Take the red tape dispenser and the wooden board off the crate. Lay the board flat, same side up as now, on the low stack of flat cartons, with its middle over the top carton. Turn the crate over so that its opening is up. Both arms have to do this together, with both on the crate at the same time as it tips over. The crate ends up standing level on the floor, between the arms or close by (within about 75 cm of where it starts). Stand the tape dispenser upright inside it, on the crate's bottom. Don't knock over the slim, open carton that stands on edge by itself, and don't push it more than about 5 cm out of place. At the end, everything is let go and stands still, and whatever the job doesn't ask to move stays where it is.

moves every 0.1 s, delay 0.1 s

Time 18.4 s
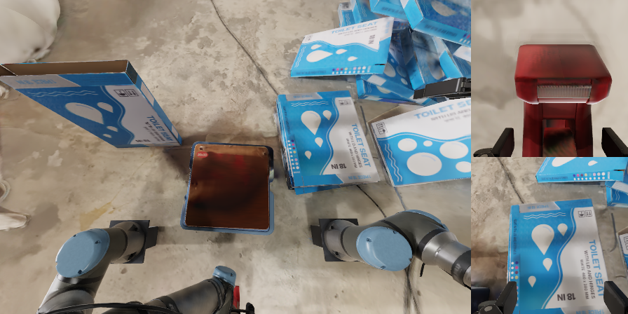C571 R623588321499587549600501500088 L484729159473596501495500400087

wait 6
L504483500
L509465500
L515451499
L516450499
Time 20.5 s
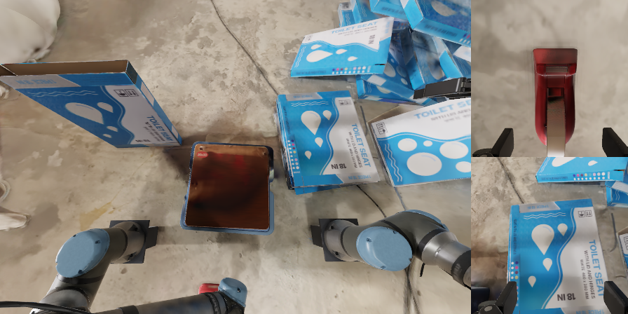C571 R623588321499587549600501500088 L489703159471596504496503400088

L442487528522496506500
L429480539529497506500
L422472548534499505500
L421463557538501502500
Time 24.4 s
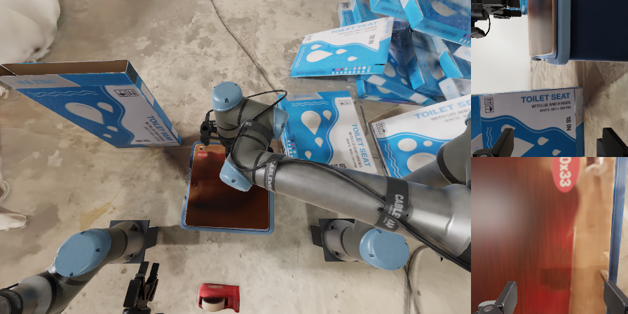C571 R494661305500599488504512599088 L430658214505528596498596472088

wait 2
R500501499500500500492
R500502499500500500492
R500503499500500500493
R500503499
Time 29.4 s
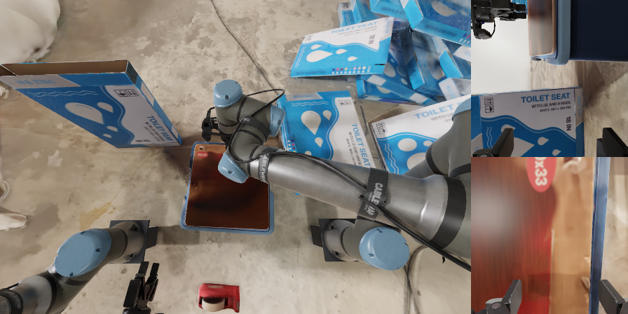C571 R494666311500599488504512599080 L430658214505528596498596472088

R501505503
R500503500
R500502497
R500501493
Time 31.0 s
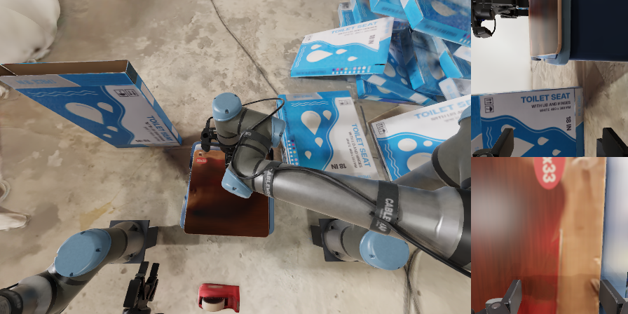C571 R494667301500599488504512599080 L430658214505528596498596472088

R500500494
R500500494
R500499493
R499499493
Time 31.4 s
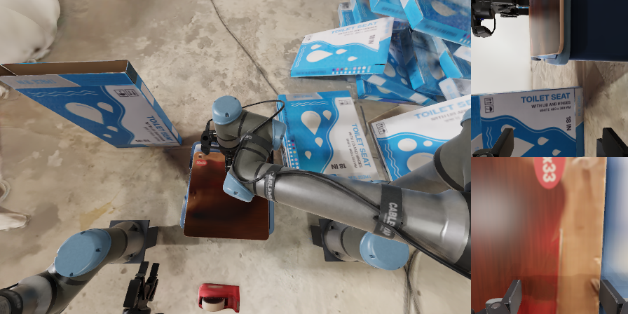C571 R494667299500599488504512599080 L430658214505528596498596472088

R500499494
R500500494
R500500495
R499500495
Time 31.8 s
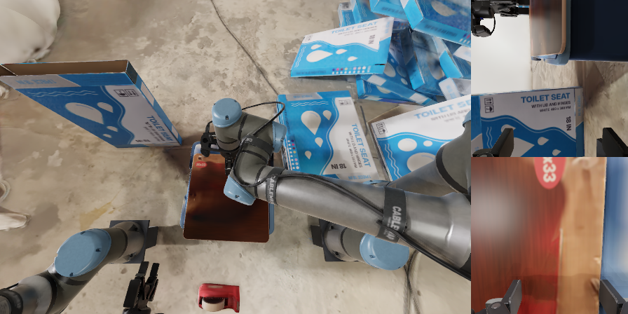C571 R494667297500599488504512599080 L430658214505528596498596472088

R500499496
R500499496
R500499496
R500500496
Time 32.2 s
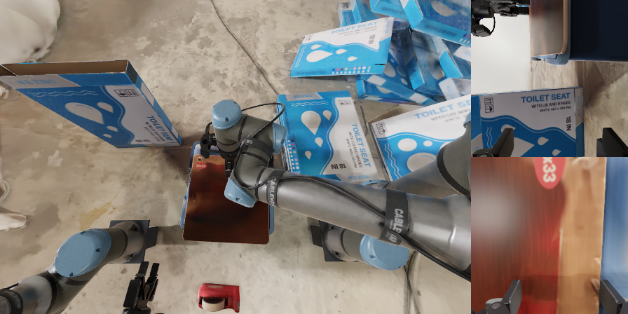C571 R494667296500599488504512599080 L430658214505528596498596472088

R500500496
R500500497
R500499497
R500499498
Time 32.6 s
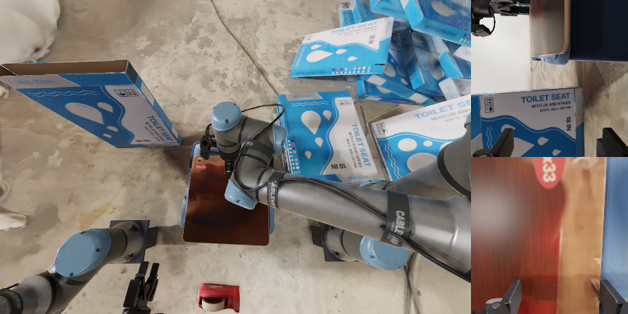C571 R494667295500599488504512599080 L430658214505528596498596472088

R500499497
R500500497
R500500496
R500500496
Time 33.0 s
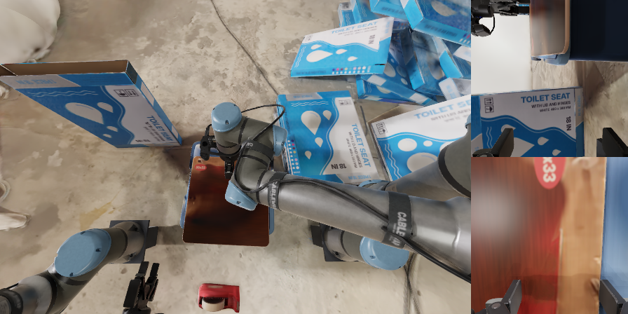C571 R494667294500599488504512599080 L430658214505528596498596472088

R500499496
R500499498
hold
hold
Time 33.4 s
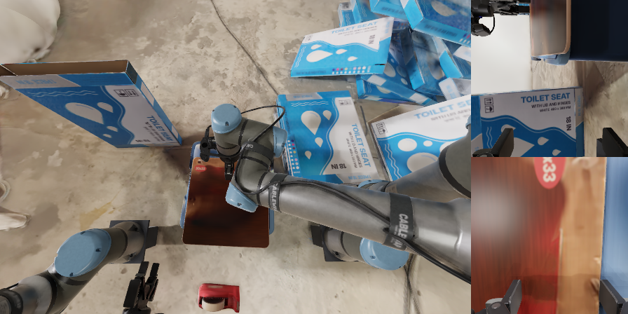C571 R494667293500599488504512599080 L430658214505528596498596472088

hold
R500492500
R500485502
R499479503
R500479504
R499469488
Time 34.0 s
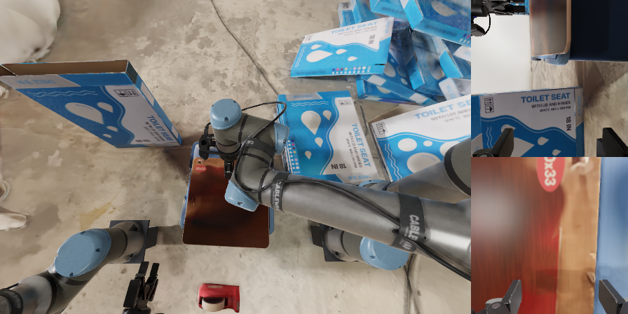C571 R494662294500599488504512599080 L430658214505528596498596472088

R499460473
R497453461500500500493
R497454462500500500493
R497454462500500500491
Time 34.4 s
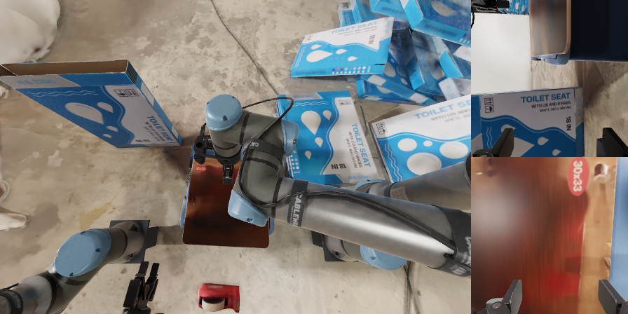C571 R493648284500599488504512599076 L430658214505528596498596472088

R498454462
R498454462500500500494
R498454462
R497454462500500501493
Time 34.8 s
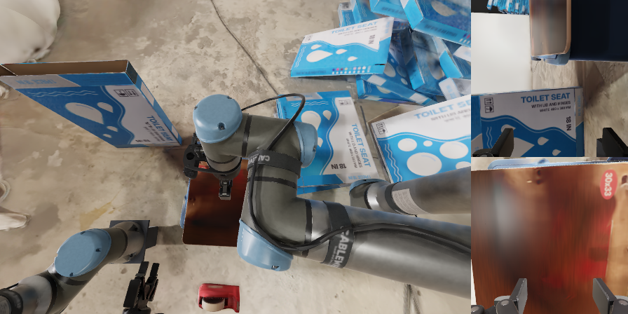C571 R493631270500599488504512599068 L430658214505528596498596472088

R497454462
R497454462501500500494
R498454461
R499471476
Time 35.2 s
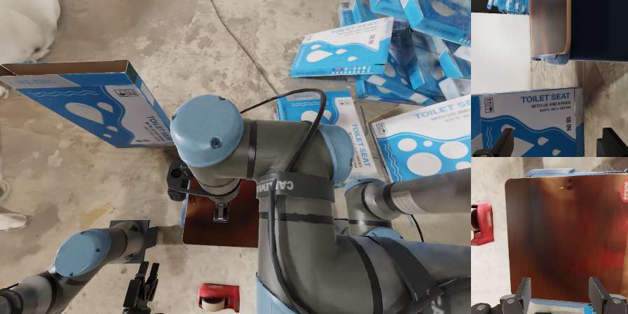C571 R492612254500599488504512599060 L430658214505528596498596472088

R500488490
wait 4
R500502500500499500500
R502506497502494497500
R505513493504487493500
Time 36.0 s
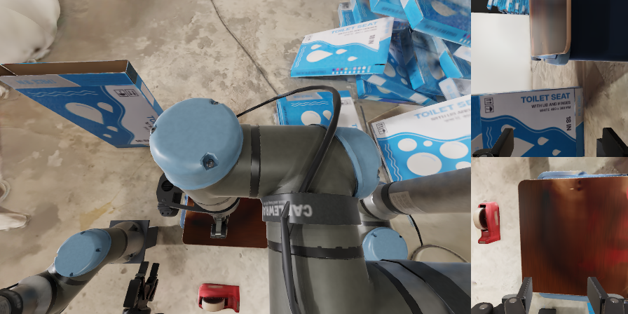C571 R492610252501599489503511599060 L430658214505528596498596472088

R508520489506480488500
R511525487507473485500
R513526485508467481500
R515525484509462478500
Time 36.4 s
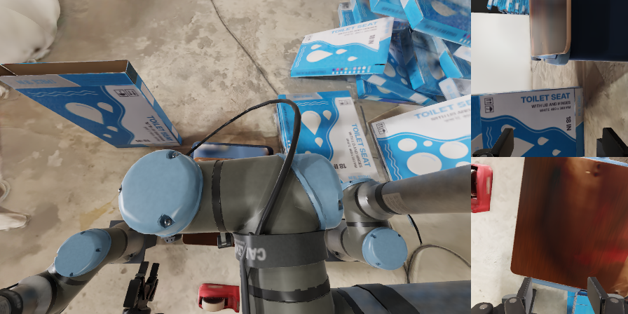C571 R496617248517598499477505597060 L430658214505528596498596472088

R516522485509458474500
R516518486508454471500
R514512487507452468500
R510506486506451466500
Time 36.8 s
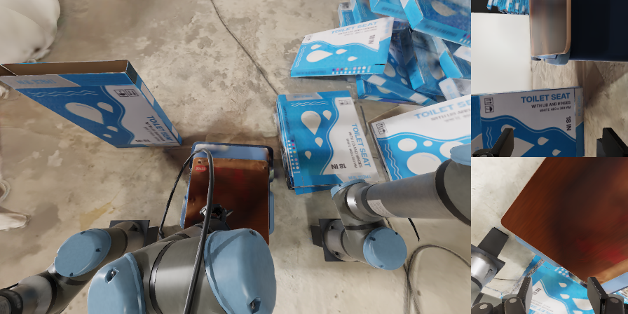C571 R502624243542587526432511573060 L430658214505528596498596472088

R505500486506452464500
R499495485506453462500
R493491483507456461500
R489488481507459461500
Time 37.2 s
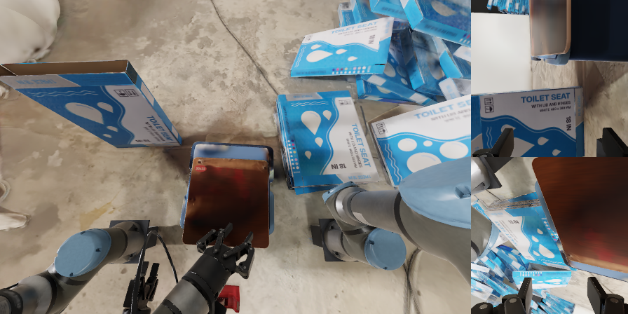C571 R503623237549557566416550520060 L430658214505528596498596472088

R486486478507464463500
R484487477506468465500
R483488477506473469500
R485491479506479474500
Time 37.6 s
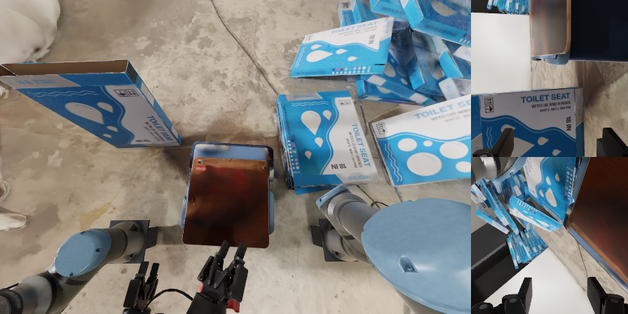C571 R498619229535530588443582495060 L430658214505528596498596472088

R488493483505485481500
R492496489504491488500
R496498495502496495500
R499500498
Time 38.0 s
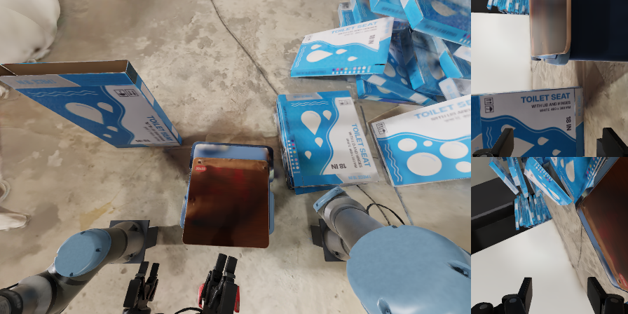C571 R495616225527520594459591492060 L430658214505528596498596472088

hold
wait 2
R496516495501497496500
R488553484503491488500
R483597475506484478500
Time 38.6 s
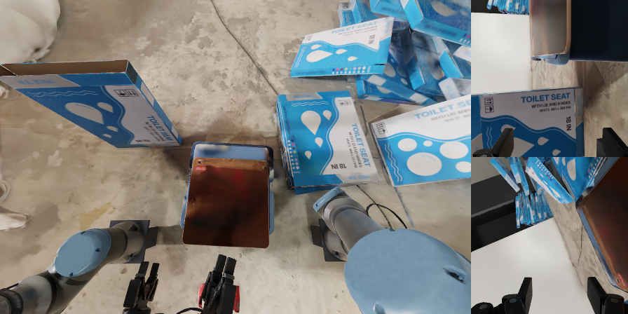C571 R493623222524517595465593492060 L430658214505528596498596472088

R486623474509480472500
R495617482510481472500
R501582491508487480500
R503538497504494490500
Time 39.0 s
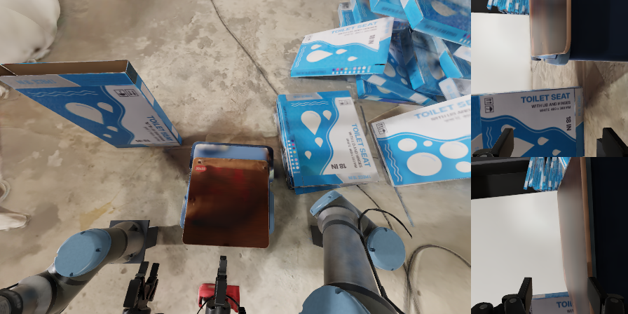C571 R490660215507503600495600498060 L430658214505528596498596472088

R501510499
hold
hold
hold
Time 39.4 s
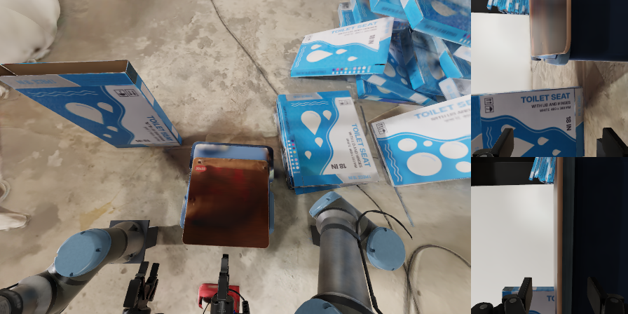C571 R491666215504500600500600500060 L430658214505528596498596472088

R499500504500500500490
R499500508500500501490
R500500512500500501481
R500499512500500501490
R500499512500501500488
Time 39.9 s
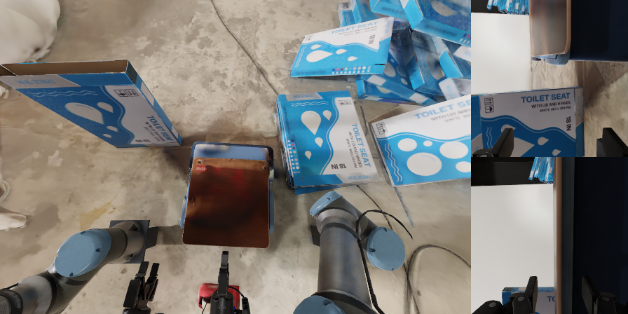C571 R490666217503500600500600500044 L430658214505528596498596472088

R500499513
R500499514500500500494
R501499514
R501499514500500500494
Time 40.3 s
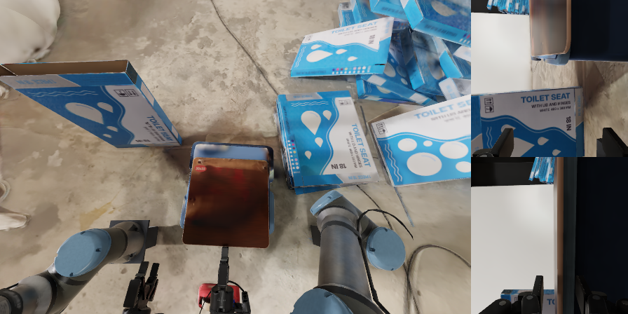C571 R490666223504500600500600500034 L430658214505528596498596472088

R501499514
R500499514500500500494
R500499514
R501499514499500501494
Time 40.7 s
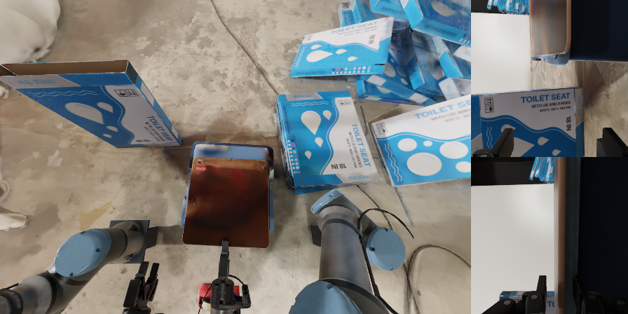C571 R491666227504499600500600501029 L430658214505528596498596472088

R501499515
R501499509
R500499505
R500499500500500500475
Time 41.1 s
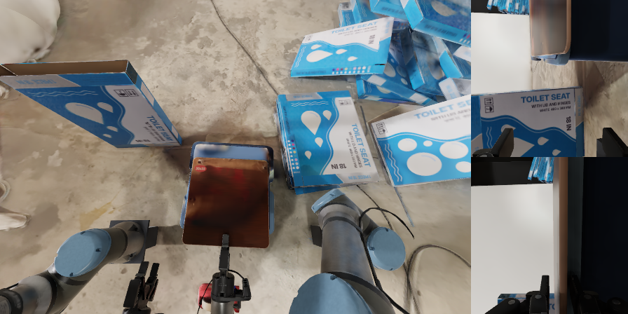C571 R491666231504500600499600500024 L430658214505528596498596472088

R500499500500500500475
R500499500500500500478
R500499500500500500493
R500499500500500500493
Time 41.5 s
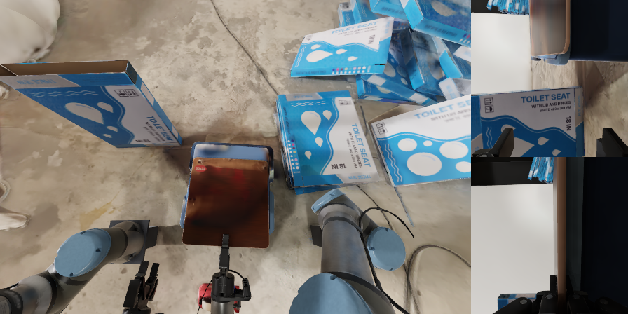C571 R491666231504500600499600500007 L430658214505528596498596472088

R500499500500500500493
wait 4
R500490500
R500480500
R500473500
R500473500
R500473500
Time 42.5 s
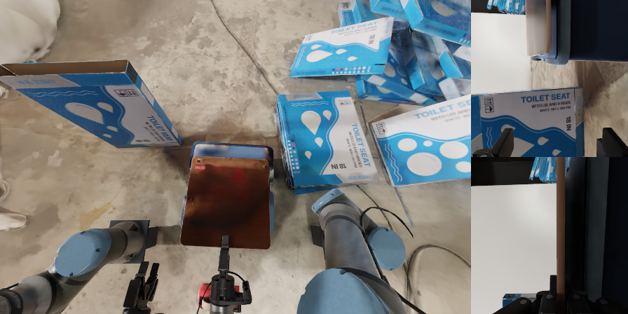C571 R491658231504500600500600500008 L430658214505528596498596472088

R500473500
R507469509
R514466518
R519463525
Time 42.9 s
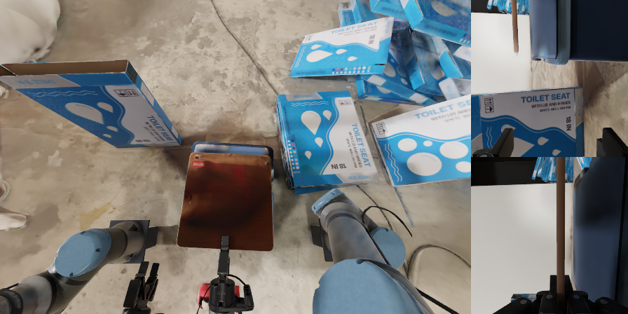C571 R493646234504500600499600500008 L430658214505528596498596472088

R519464525
R519464525
R520464525
R512478516
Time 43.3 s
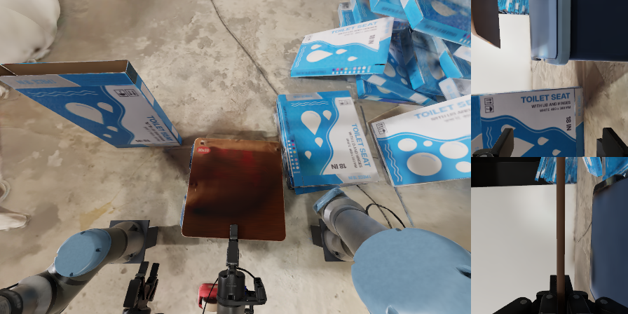C571 R500633243504500600499600500008 L430658214505528596498596472088

R505491507
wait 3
R500501503500501500493
R500501510500505500493
R500501522500511500493
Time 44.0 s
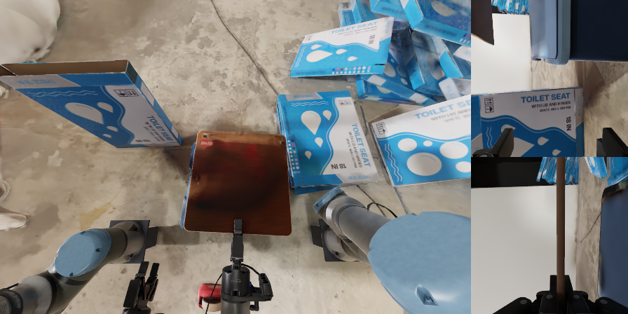C571 R501631245505500600499600500008 L430658214505528596498596472088

R500502534499517500493
R501502546499521500493
R504503557499525501493
R508505567499529501493
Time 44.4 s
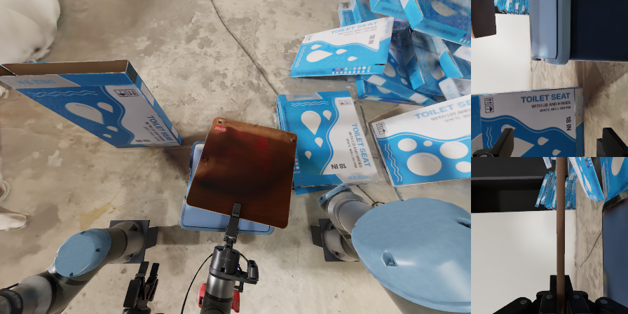C571 R501631258526502597499600499008 L430658214505528596498596472088

R514507576498532501493
R521508583498535501493
R529509588498536502493
R538512591498538502493
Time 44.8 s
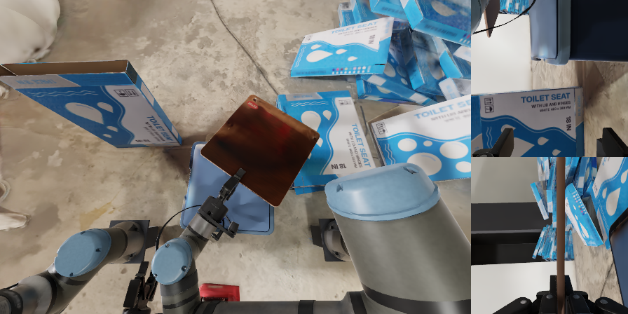C571 R507634291567505574495600498008 L430658214505528596498596472088

R547514591498538502493
R556515590498538502493
R563515585499537503493
R570516579499536503493
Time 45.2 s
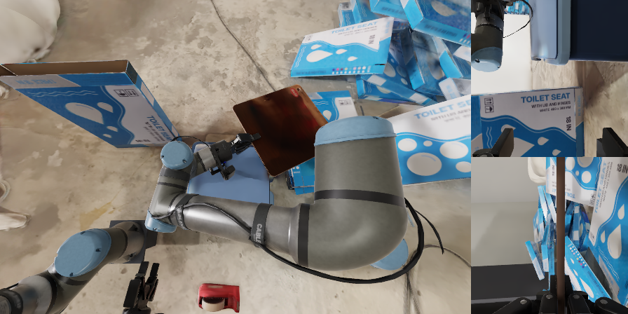C571 R526639324593509534491600499008 L430658214505528596498596472088

R573516571499534502493
R574515562499532502493
R571514552499528502493
R565513541499524502493
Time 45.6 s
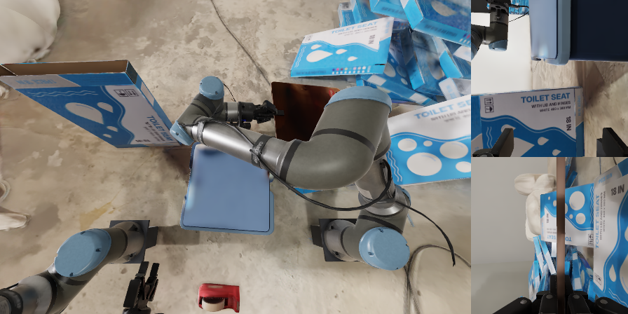C571 R553645348599513494488599503008 L430658214505528596498596472088

R555511531499520502493
R542509522500515501493
R526505513500509501493
R511503505500504500493
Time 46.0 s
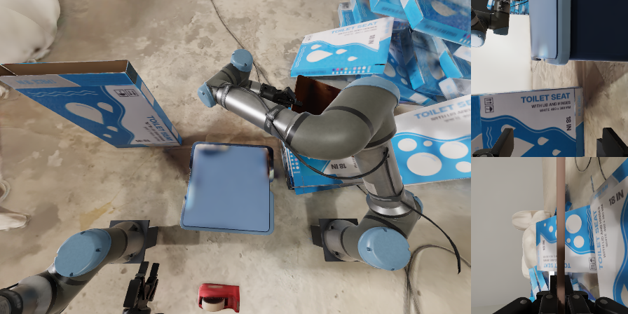C571 R568648358596514475486599505008 L430658214505528596498596472088

R503500500
R500501499
hold
hold
